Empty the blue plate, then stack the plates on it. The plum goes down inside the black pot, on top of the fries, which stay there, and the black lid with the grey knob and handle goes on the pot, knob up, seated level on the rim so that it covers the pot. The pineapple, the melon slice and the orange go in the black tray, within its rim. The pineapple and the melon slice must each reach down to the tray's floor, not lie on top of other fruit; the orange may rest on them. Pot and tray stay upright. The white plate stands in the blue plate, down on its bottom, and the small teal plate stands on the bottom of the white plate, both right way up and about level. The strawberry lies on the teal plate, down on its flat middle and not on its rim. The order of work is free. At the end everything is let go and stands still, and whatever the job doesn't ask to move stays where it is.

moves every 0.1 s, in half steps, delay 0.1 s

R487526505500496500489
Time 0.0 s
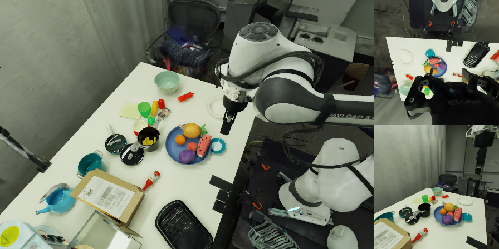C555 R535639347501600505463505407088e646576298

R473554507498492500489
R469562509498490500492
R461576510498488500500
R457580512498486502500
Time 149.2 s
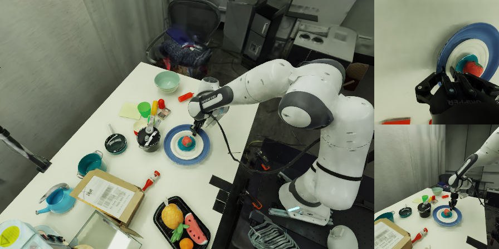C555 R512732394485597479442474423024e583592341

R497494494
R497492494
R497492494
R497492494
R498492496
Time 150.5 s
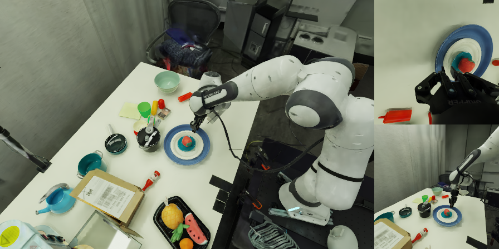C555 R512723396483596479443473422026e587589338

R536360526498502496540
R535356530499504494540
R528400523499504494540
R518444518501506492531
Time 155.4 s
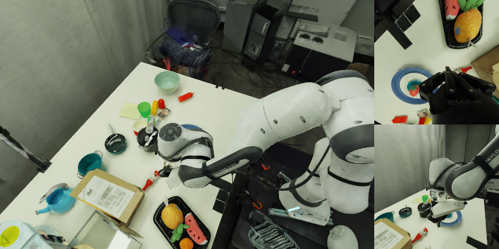C555 R485709325498600498412498453000e588582315

R470522457502508498500
R476518461502506498500
R479516466
R485514468502504498500
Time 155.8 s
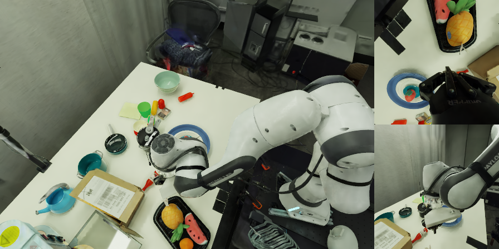C555 R481712319499600499410499457000e583585313

R489512473
R490510477
R490508477
R492508477500502498500
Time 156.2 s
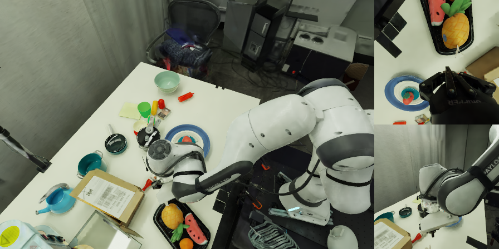C555 R479714316499600499409499458000e581586313

R492508477
R496506483
R499504488
R501502490
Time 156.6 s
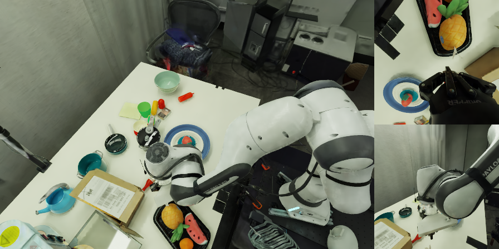C555 R477715314500600499409499459000e579587312

R503500492
R503500492
R503500492
R503500492
R500500496
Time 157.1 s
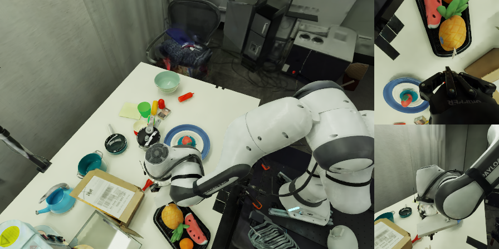C555 R477715313500600499409500459000e579587312

hold
hold
hold
hold
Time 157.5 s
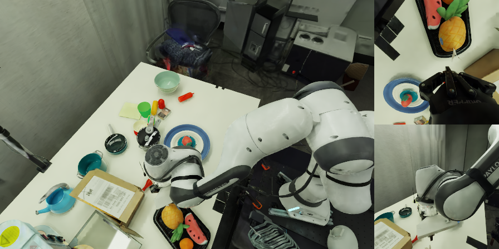C555 R477715312500600499409500459000e579587311

hold
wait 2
R500530496495500512500
R501560494490500523500
R501562494490500523500
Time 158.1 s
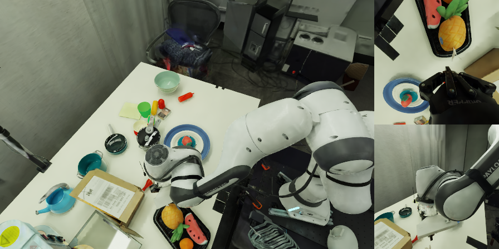C555 R477716312498600499409498459000e579588311

R508576497490498523500
R508576499490498523500
R504568498492498519500
R506558501495496514500
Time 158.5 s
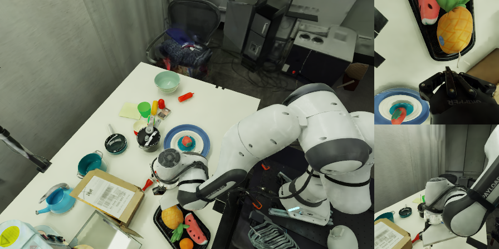C555 R477727312489599495409488461000e576590312

R504536500495496508500
R500514498495496508500
R501500494495496508500
R501494488497496508500
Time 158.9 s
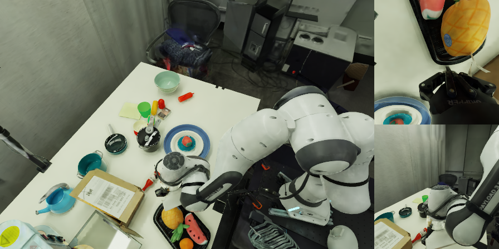C555 R478733312488599494409486461000e573592313

R506494484497496508500
R510496481497498506500
R512496479497498506500
R514496477497498506500
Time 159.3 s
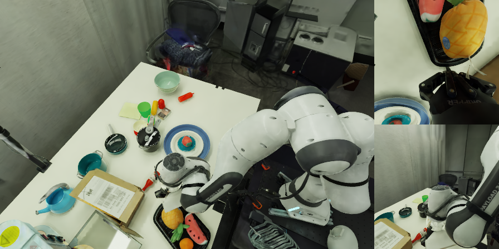C555 R478733310487599494409486460000e573592313

R514494477497500506500
R517494476497500506500
R519492474497500506500
R519492472497502506500
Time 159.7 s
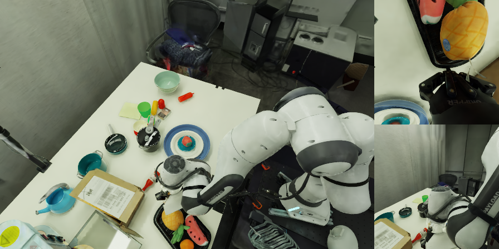C555 R478734308487599493410486459000e573592312

R518490478497502506500
R516488484499502506500
R515488489499502506500
R513488493499502506500
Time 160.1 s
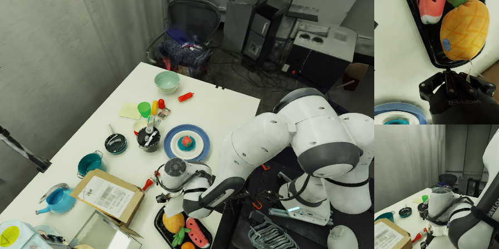C555 R479734306487599493410486459000e573592311

R507478511499502506500
R499470526499502506500
R497440534499502506500
R494414538
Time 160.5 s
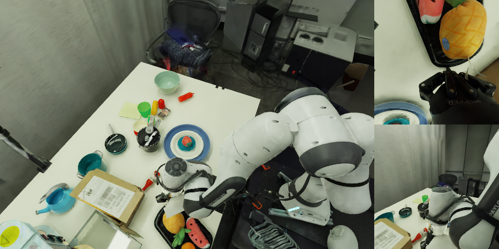C555 R478733306486599493410484459000e574591311

R500382538500500496500
R504358539503498488500
R506344543508496477540
R505342549513496469540
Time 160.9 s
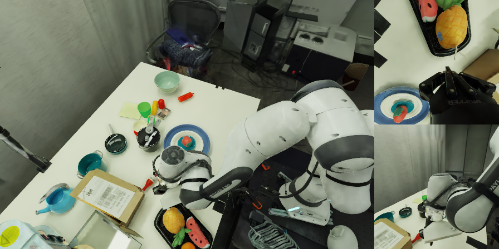C555 R477718311488599494409487461001e581586312

R504390541513498475540
R499442526510500485540
R499486512505500492540
R501508506505500494540
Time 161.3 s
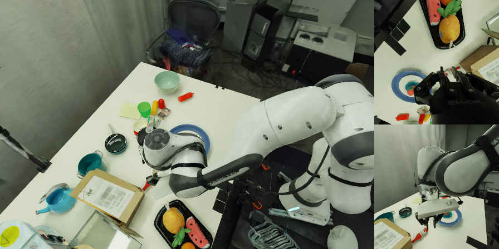C555 R477700316498600498409498459037e587583312

R501510506502500496540
R499508508502500496536
R497504506502500498527
R495500506502500498517
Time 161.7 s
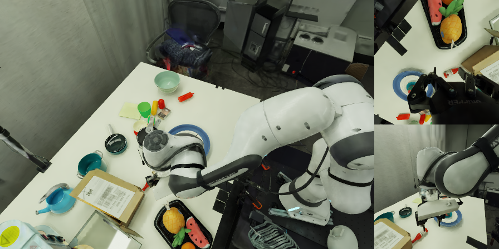C555 R478701316500600499409500459076e586583312

R496498502500500500507
hold
hold
hold
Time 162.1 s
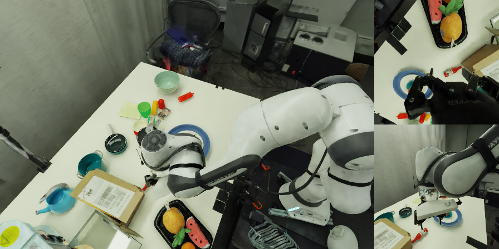C555 R477701317500600500409500459088e585583312

hold
hold
hold
hold
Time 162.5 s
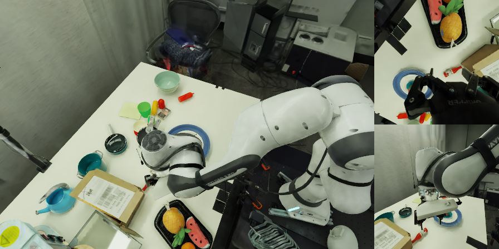C555 R477701317500600500409500459088e585583312

hold
hold
hold
hold
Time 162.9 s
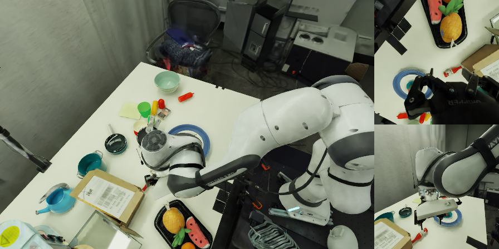C555 R477701317500600500409500459088e585583312

hold
hold
hold
hold
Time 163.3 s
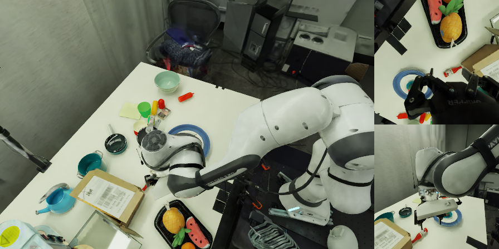C555 R477701317500600500409500459088e585583312

done
